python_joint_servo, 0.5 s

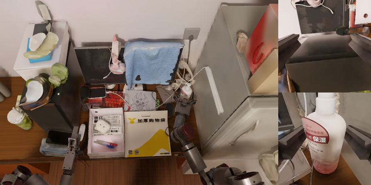R joints -78 91 84 -89 -56 49 63, 652 -357 121, 90 -34 -27, -35 -94 0, 64. L joints 59 68 23 -124 68 123 0, 373 259 260, 99 -11 -5, -4 8 -100, 82. Camera -24 -15 1322, 49 -3 -87, -4 -100 1
right.servo_j([-1.364, 1.597, 1.465, -1.558, -0.984, 0.863, 1.094])
right.gripper.move(0.064)
left.servo_j([1.028, 1.185, 0.396, -2.162, 1.179, 2.139, 0.003])
left.gripper.move(0.082)

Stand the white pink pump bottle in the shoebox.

right.servo_j([-1.377, 1.597, 1.462, -1.613, -0.960, 0.889, 1.052])
right.gripper.move(0.024)
left.gripper.move(0.083)
